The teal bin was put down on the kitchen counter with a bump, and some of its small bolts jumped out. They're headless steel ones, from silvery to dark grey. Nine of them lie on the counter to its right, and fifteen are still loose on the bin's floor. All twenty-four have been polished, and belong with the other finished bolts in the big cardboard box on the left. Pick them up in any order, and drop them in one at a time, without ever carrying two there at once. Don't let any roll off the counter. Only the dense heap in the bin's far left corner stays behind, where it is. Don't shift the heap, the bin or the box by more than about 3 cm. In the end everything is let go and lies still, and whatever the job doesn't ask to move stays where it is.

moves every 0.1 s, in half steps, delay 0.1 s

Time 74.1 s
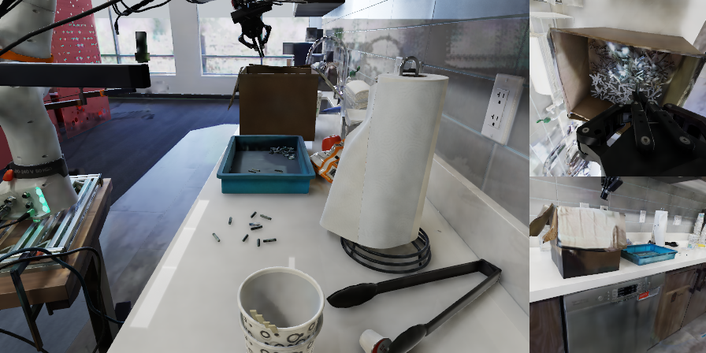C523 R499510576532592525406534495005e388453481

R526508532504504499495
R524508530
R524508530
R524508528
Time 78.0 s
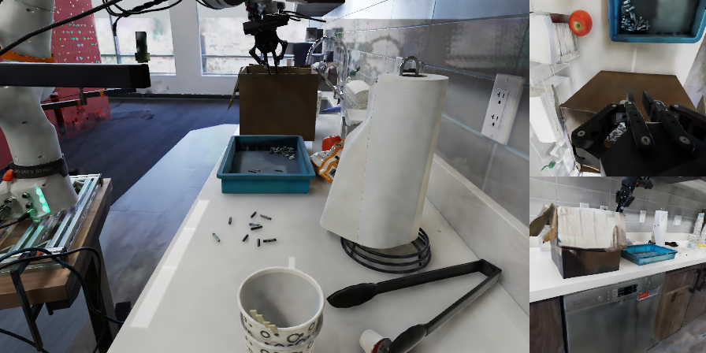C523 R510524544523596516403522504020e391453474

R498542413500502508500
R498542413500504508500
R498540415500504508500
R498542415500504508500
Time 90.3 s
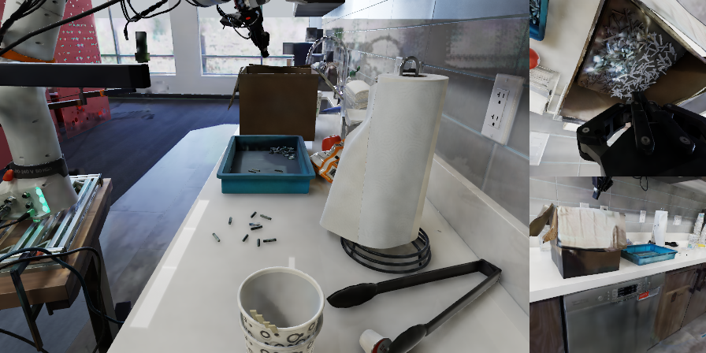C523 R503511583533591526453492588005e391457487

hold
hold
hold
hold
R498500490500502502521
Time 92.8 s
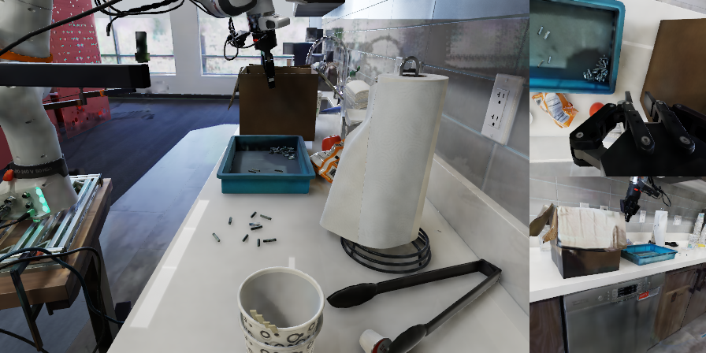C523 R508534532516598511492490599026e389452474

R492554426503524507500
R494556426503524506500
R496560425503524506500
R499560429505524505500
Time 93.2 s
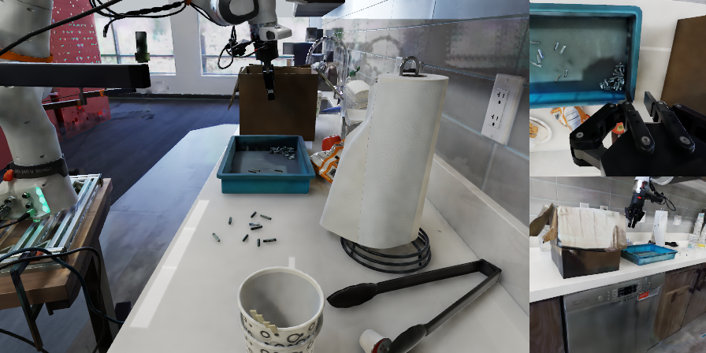C523 R507542521512599507504492600026e390452473

R501562429503524506500
R503564428503524506500
R504562432503522504500
R505564430503522504500
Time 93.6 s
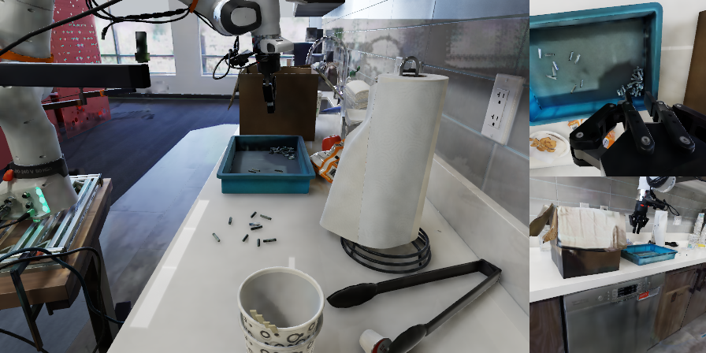C523 R507550510507600504515495599026e392453471

R505566430503522504500
R504562432503520504500
R506566432502520502500
R506568432502520502500
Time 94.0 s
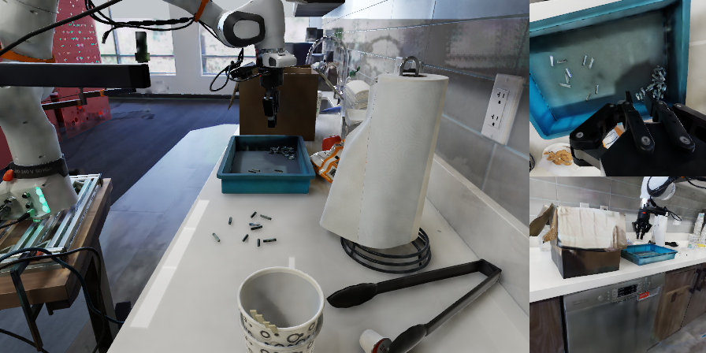C523 R508559500504600502524497597026e395455470

R504566434502518502500
R504570434502518502500
R504572436502518500500
R505572440502516500500
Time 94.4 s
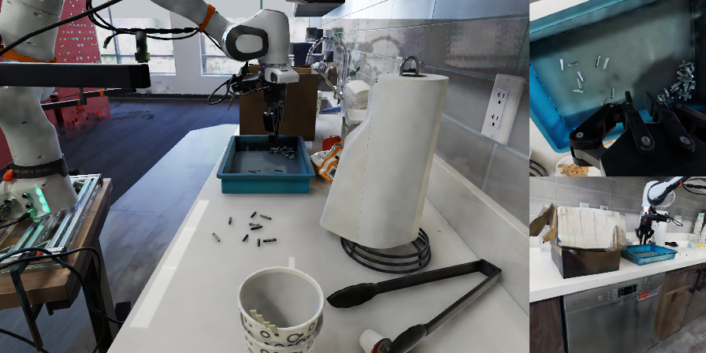C523 R509569490500600500531500595026e399457469

R503570451502514500500
R501562463502512498500
R503554473504512497500
R502544479504510497500
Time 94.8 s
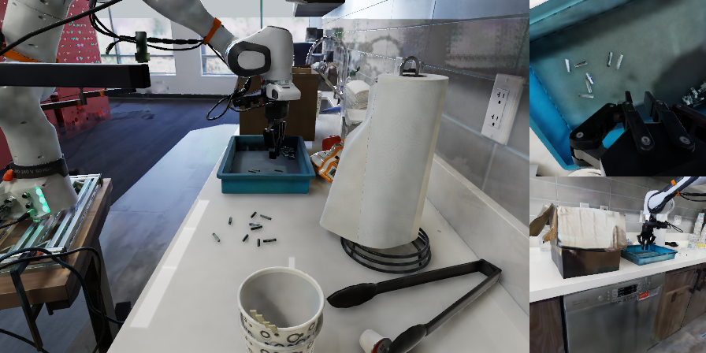C523 R509578482498600498537502593026e403461468

R501532484503508495500
R502526489503506495500
R502522491503506495500
R501520494505504495500
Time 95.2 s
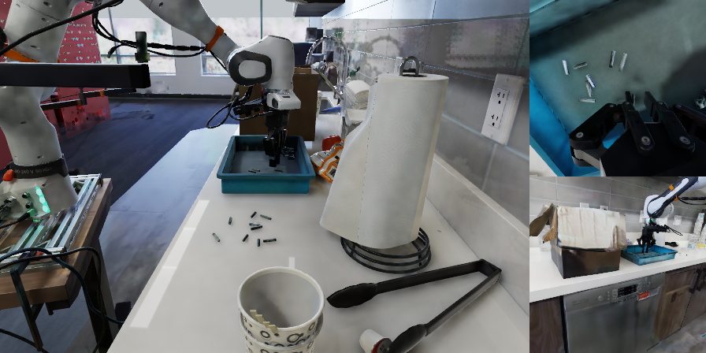C523 R509583481498600498539503592026e405463468

R501520494505504495500
R501522494505504495500
R501520494505504495500
R501520494505504495500
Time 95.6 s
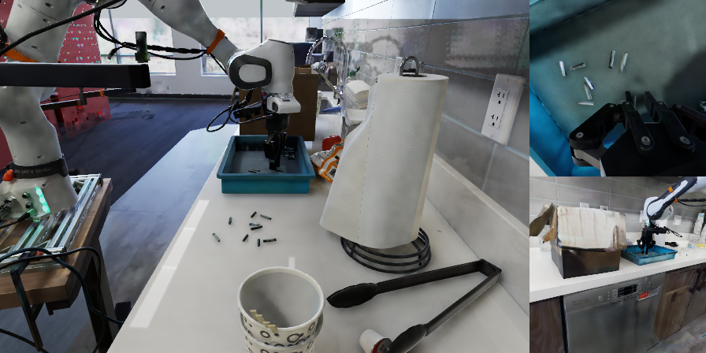C523 R509586481497600498539503592026e406464468

R501514494505504495500
R501510494505504495500
R501504496505504495500
R501504496505504495500
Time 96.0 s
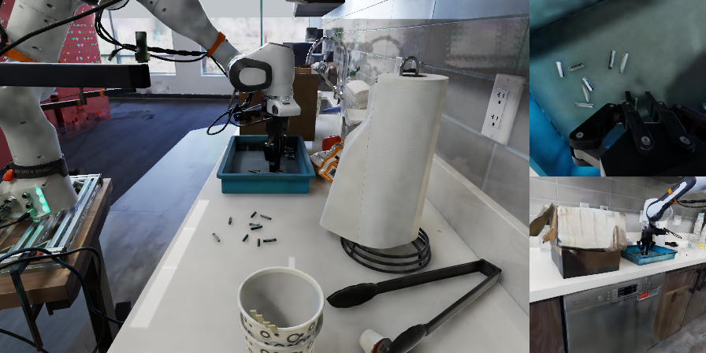C523 R509587481498600498539503592026e407464468

R497504494503502495500
R495502495
R493502495
R491502496
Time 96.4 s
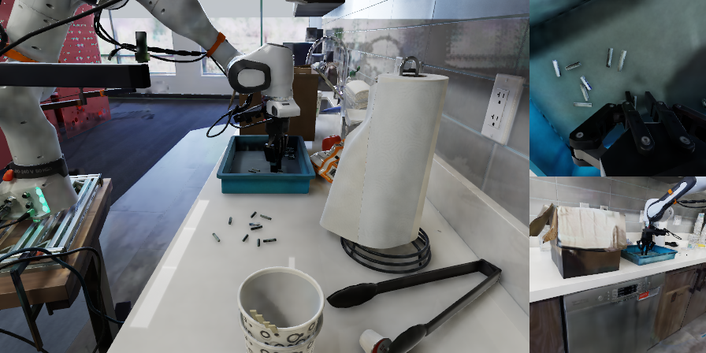C523 R510588481500600500541500591026e406464468

R491502496
R491502496
R491502496
R493502495
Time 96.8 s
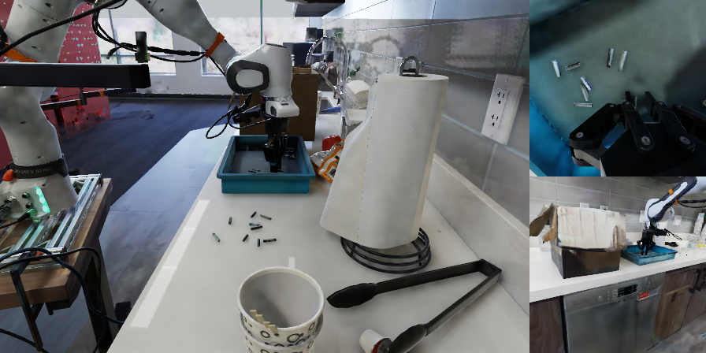C523 R510588481501600500540500591026e406463468

R493502497
R494502499
R496502499
R496502499
R496502499500500502474
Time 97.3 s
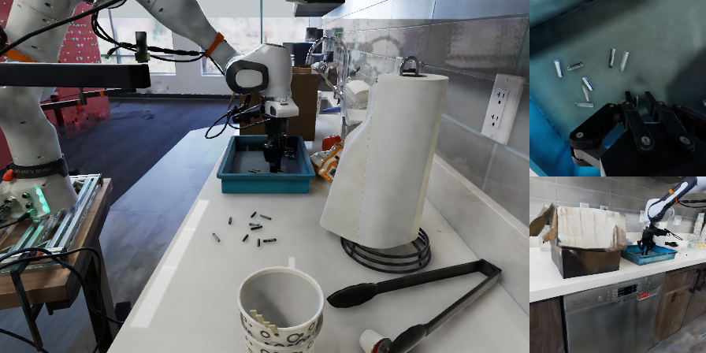C523 R510588480501600500540500592026e406463468

R496502499500500502474
R496502503500500502478
R500502508500500502488
R501482508
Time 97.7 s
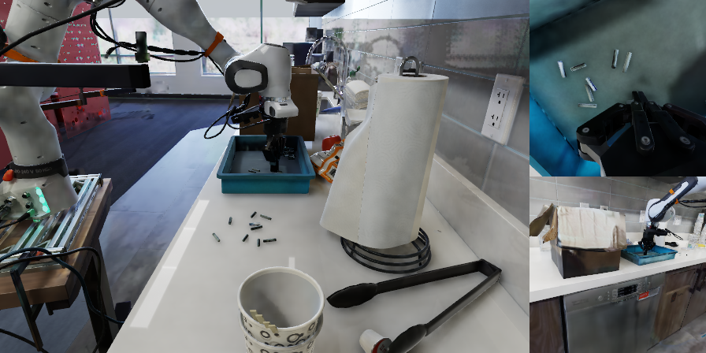C523 R509588479501600500540500592005e405463467

R500464508
R499426518
R501388528502500500496
R506352552503500495496
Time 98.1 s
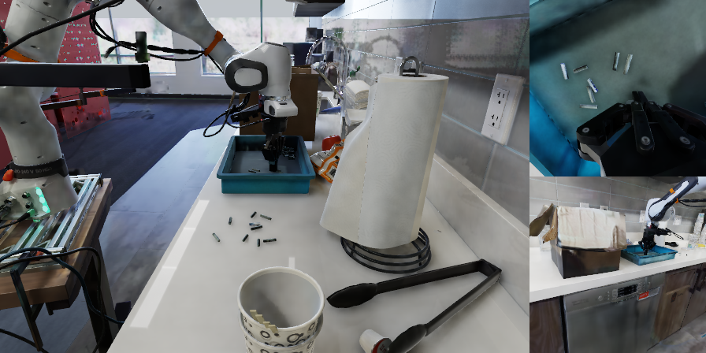C523 R508586480499600500540501592005e404462467

R505332570506502491496
R503368560505502493496
R500376573506504491496
R499382584506504491496
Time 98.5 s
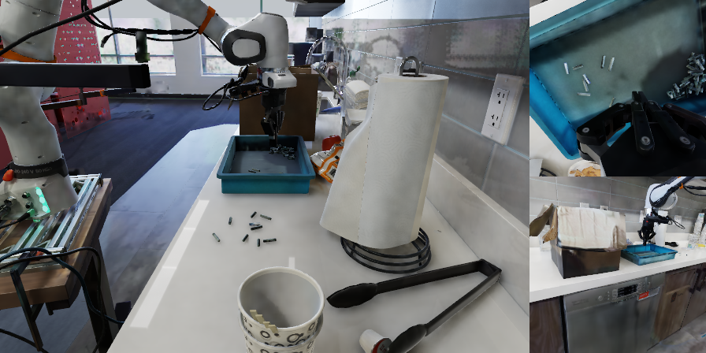C523 R508568487502600502538497592005e397456468

R499380602508506490496
R497372616510506488496
R497370627510504488496
R498372629512504486496
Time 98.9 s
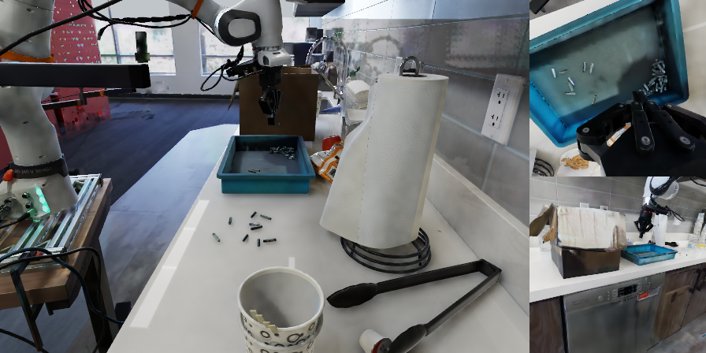C523 R507554501507600506538492592005e391452469

R496378631512506486496
R498384631512506486496
R498388633512506486496
R501390634514506485496
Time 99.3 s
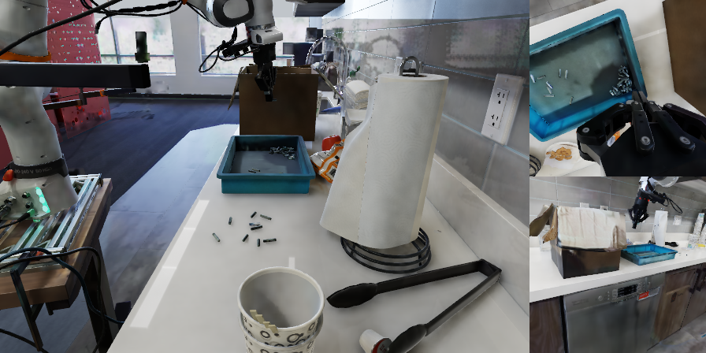C523 R506540520514598511537484592005e386450472

R501390636514506485496
R503392636513506483496
R505392637513504483496
R507394635511504484496
